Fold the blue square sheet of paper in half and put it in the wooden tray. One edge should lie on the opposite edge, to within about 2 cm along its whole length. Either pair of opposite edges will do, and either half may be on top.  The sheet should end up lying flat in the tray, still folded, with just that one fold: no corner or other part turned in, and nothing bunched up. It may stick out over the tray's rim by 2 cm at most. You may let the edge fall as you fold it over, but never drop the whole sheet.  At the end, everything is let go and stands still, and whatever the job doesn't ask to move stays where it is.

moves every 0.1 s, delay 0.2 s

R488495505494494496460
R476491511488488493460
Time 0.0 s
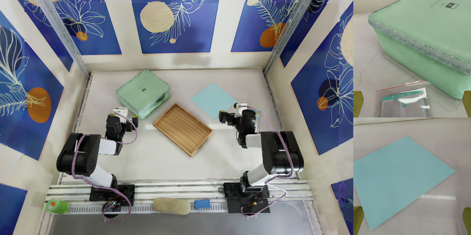C560 R569723389486544589599510510093 L429725385502542591599509493093

R462482519482481488462
R452476521479475485482
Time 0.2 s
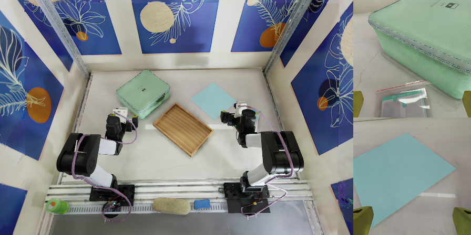C560 R568724389486548587599510511064 L429725385502542591599509493093

R448487515474472483491
R449507507468471481500
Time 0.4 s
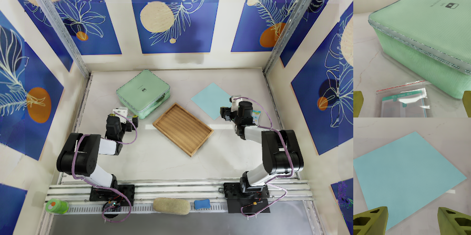C560 R560716398480555581598504522037 L429725385502542591599509493093

R450532499462471479500
R452541494460471479500
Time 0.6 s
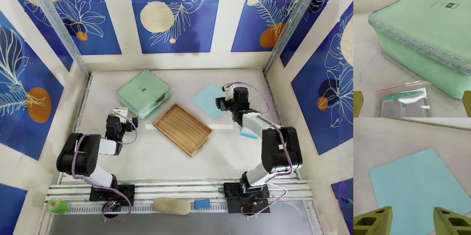C560 R551710404474562574594498534037 L429725385502542591599509493093

R459537490465474481500
R466530488470476484500
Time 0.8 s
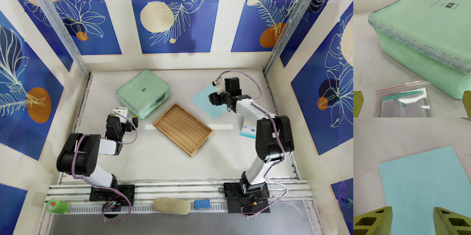C560 R543715408472577558588496547037 L429725385502542591599509493093

R482522482478484489500
R493515480484490493500
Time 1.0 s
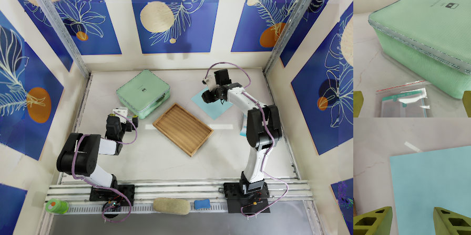C560 R536719410473586544582496558037 L429725385502542591599509493093

R500510479489494496500
R500505486492496498500
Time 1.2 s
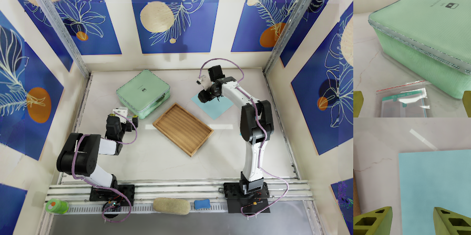C560 R534721409474590536578497562037 L429725385502542591599509493093

R498503492495497499500
R497501494496497499500
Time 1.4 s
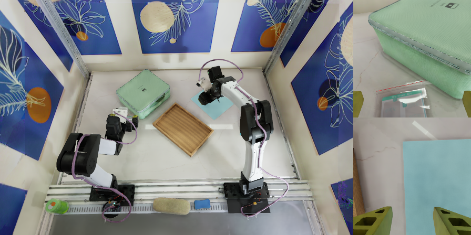C560 R535722407475591533578498563037 L429725385502542591599509493093

R497502495497497500500
R497504496498498500500
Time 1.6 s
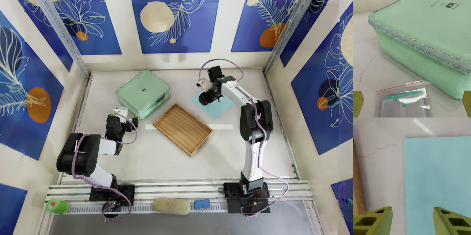C560 R535722406476592532577498564037 L429725385502542591599509493093

R497503497
R498502499
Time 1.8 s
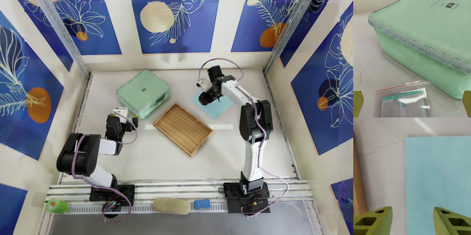C560 R535722406475592530576499564037 L429725385502542591599509493093

R498501499
hold
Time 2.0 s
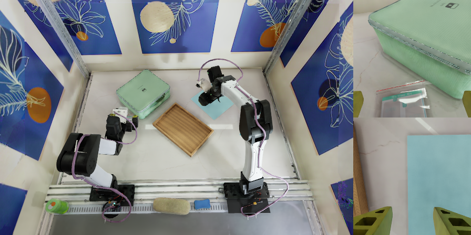C560 R535722406475592530576500565037 L429725385502542591599509493093

hold
hold
